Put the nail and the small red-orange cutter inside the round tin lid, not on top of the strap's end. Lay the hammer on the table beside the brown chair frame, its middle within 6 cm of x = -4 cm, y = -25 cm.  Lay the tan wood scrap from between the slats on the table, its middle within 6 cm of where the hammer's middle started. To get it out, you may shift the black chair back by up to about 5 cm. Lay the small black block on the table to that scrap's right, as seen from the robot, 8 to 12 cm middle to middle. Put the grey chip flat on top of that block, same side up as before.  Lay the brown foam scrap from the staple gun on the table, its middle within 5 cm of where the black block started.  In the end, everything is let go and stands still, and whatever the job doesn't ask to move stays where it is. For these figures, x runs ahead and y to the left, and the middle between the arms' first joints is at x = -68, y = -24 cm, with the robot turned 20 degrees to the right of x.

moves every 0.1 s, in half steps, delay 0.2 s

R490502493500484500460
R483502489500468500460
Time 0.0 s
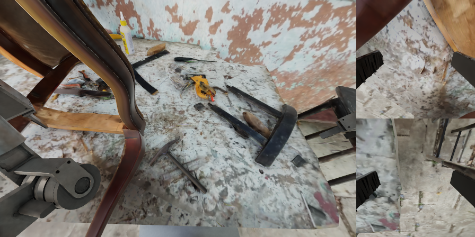C557 R662600303502600502600498502096e691585260 L391597290497600504572499570096e434582257

R473504482498452500481
R463506478498436500492e522488503
R461506476500432500500e526486505
R463506474500430498500
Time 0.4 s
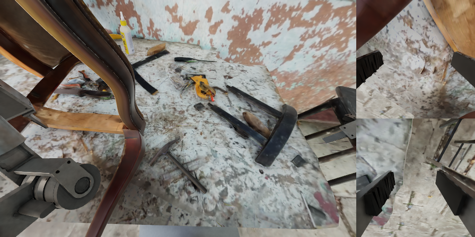C557 R656601299501600502592499539054e692585261 L391597290497600504572499570096e434582257

R461508476500430498500
R459508476498430500500
R459506474498432500500e509484517
R459506474500430500500e509482519
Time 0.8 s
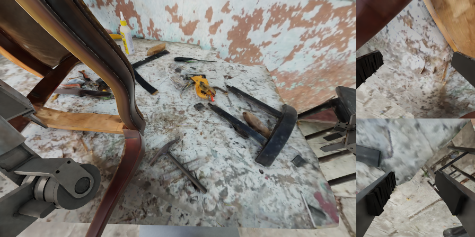C557 R647603293500600501558499581053e694583262 L391597290497600504572499570096e434582257

R461506476500428498500
R461506476498430498500
R459506476498430500500
R459506476500432500500
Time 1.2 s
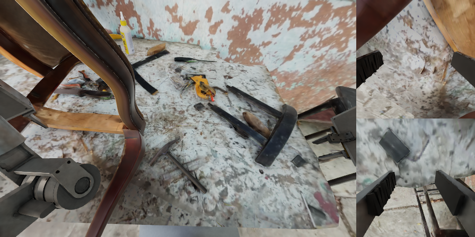C557 R640604288500600501513499599053e694581265 L391597290497600504572499570096e434582257

R465506478500442500500
R471504482500450500500e493488518
R483516489500470500500e506492506
R494528496500488500500
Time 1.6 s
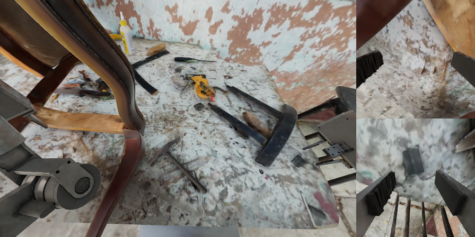C557 R630606283499600500460500592053e691580268 L391597290497600504572499570096e434582257

R500518498
R500504498
hold
hold
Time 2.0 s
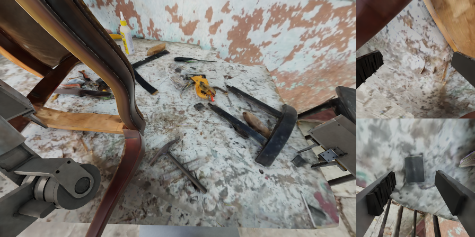C557 R630609282499600500456500590053e692580268 L391597290497600504572499570096e434582257

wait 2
R500512500500496500500
R500522500500494500500
R502524498500492498500
R502526500500492498500
R502526500498492500500
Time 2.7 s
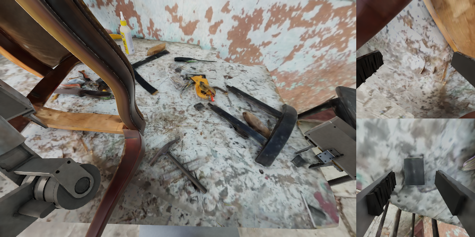C557 R629612282499600500453499588053e694580267 L391597290497600504572499570096e434582257

R502524498498492500500
R502514498500496500460
R502504498500500500460
R500500500500500500470e492508494
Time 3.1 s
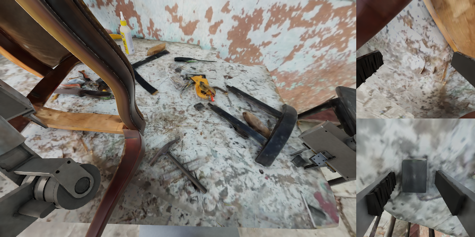C557 R630617282500600500448500585042e696581265 L391597290497600504572499570096e434582257

R500500500500500500470e492508496
R498500500500500500470
hold
hold
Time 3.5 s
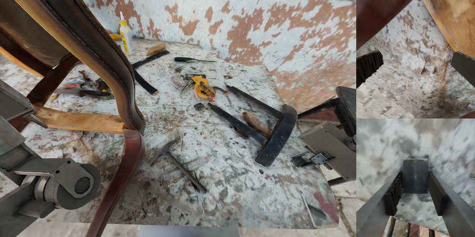C557 R630617282500600500448500585031e695582264 L391597290497600504572499570096e434582257

hold
R498476500
R494450500500504500490
R460436504500522500490
R428428506502538500490
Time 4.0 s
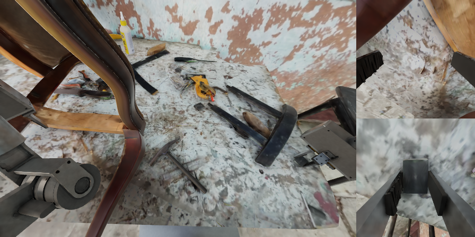C557 R630614282500600499449501586031e691581266 L391597290497600504572499570096e434582257

R401436506502548502490
R387450506500554502490
R380470505500558502490
R376490505502562502490e381490511
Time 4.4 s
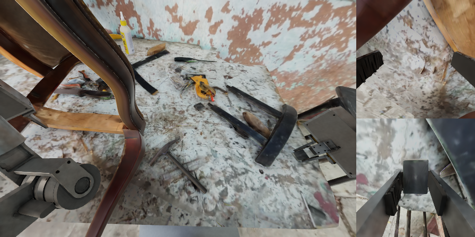C557 R614600283500600500479500598031e669580276 L391597290497600504572499570096e434582257

R378498503500562500490e390488502
R378498503500564500490
R376498501500564500490
R378498501500562500490
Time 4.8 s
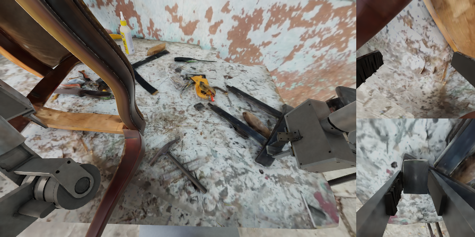C557 R584598285500600500535500594031e639578277 L391597290497600504572499570096e434582257

R376508501500562500490
R382520501500560502490
R394544500498554502490
R404564498498548500490
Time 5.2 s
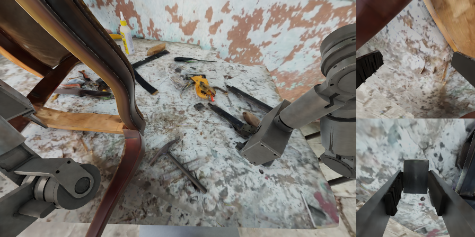C557 R560599286500600501572500570031e619576272 L391597290497600504572499570096e434582257

R430560498500536498490
R454550495500524500490
R476540497498512500490
R492532498
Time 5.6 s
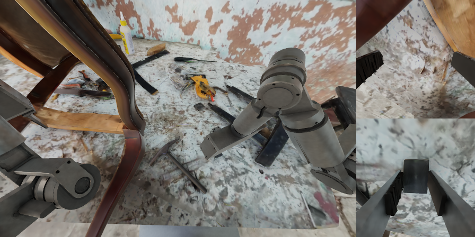C557 R542611287500600501590500543031e607576264 L391597290497600504572499570096e434582257

R498516498500500500522e497510486
R500504498500500500522e495506488
R500502498500500500512
hold
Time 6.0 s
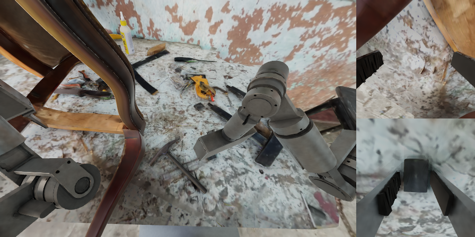C557 R540617286500600500592500540053e606578261 L391597290497600504572499570096e434582257

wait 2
R496476498502500500500
R492452496506500502500
R467462490523496509485
R445478481541492516485
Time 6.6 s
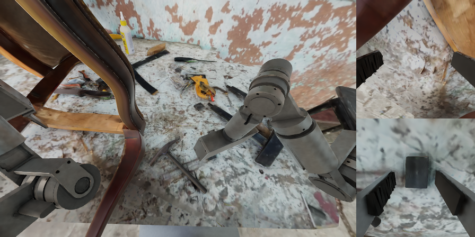C557 R540613286500600502592500540053e605578260 L391597290497600504572499570096e434582257

R428486468555490521495
R416490463563488524500
R422492463559488523500
R430492464555488521500
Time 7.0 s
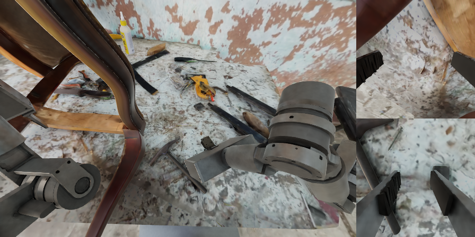C557 R526608282485592536590497544039e604582254 L391597290497600504572499570096e434582257

R455502477533494512500
R473510488516496505500
R488506497506498502500
Re501508486
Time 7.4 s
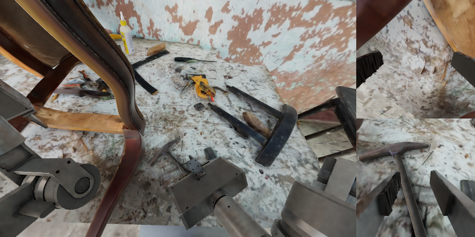C557 R513607277471573562587493549039e605588246 L391597290497600504572499570096e434582257

Re501508486
hold
hold
hold
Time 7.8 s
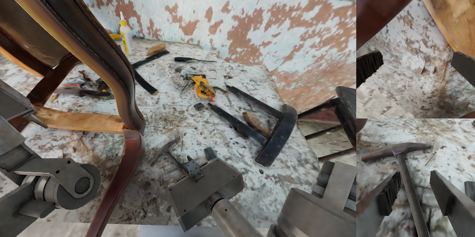C557 R512608276470572563587493549039e605589244 L391597290497600504572499570096e434582257

R494512502
R486524505500496500500
R488526505
R494524508e503514476
R494522508e502516470
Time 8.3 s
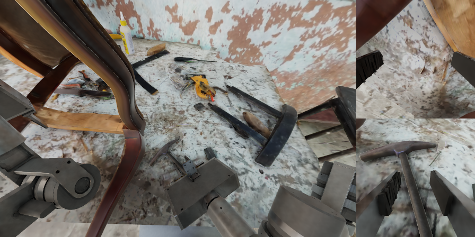C557 R510611277469572563586493551039e606589243 L391597290497600504572499570096e434582257

R494522504
R496514502500500500461
R500504500500500500461
R500500500500500500483
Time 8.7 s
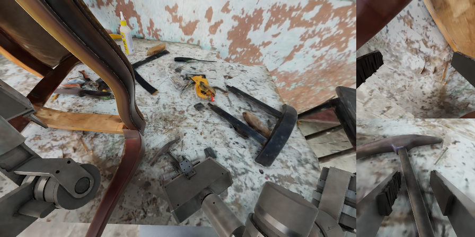C557 R509615279469572562586493551029e606591240 L391597290497600504572499570096e434582257

R502500500500500500484e501504488
R502500500500500500484e501504488
R500502498
hold
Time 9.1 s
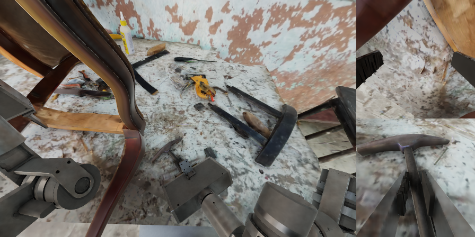C557 R509615279469571563586493551017e606592239 L391597290497600504572499570096e434582257

hold
R514486501
R526470503
R541468524500496500486
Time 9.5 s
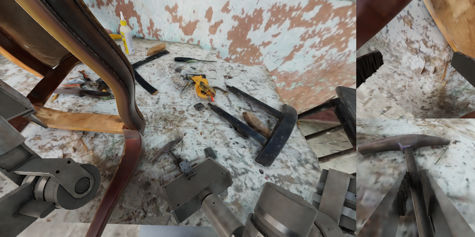C557 R510614278469572562586493551016e608592240 L391597290497600504572499570096e434582257

R556470541500494500486
R545480583502486500486
R527488614502478500490
R507490627500474500490
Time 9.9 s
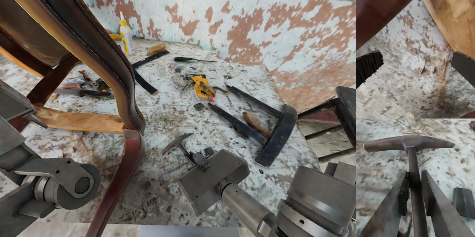C557 R518609285466572561583493555015e614592246 L391597290497600504572499570096e434582257

R485492627500470500490
R459494618502468500490
R440496609502466500490
R422500594502464500490
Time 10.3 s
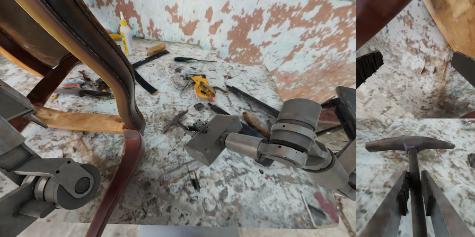C557 R516607310453572551568493573015e623587262 L391597290497600504572499570096e434582257

R411504587500464500490e438440528
R396508558500470500490e410438505
R380512529500474500490
R399514510500478500490
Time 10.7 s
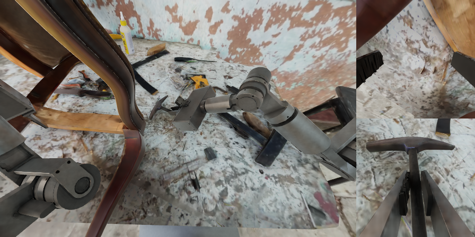C557 R495609331440572535544493590015e612572271 L391597290497600504572499570096e434582257

R420514503500484500490
R456522499502490500490
R482526497
R496520498500500500518
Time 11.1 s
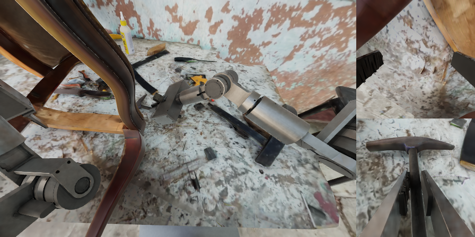C557 R479612333436572528533493594015e597560270 L391597290497600504572499570096e434582257

R498508496500500500518
R498502496500498500507
Re492500492
Re492502492
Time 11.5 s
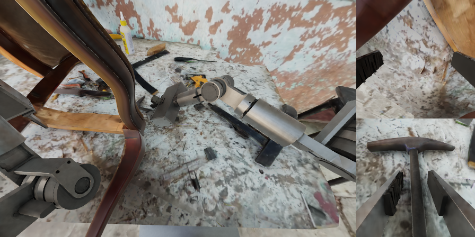C557 R477614333435571527532493594033e594559268 L391597290497600504572499570096e434582257

R498504498
hold
hold
hold
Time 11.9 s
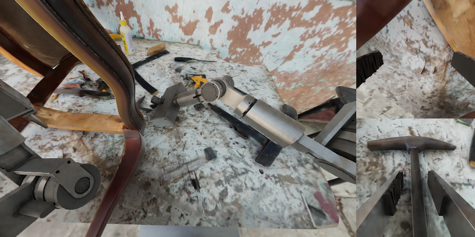C557 R477615333435571527532493595033e594559267 L391597290497600504572499570096e434582257

hold
hold
hold
R512478499500502498500
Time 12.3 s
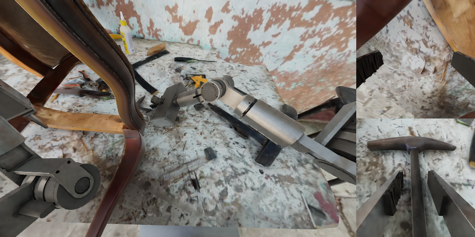C557 R477615333435571527532493595033e594560268 L391597290497600504572499570096e434582257

R522454497
R551444519496506496528
R576436538492510492528
R591446553491512487506
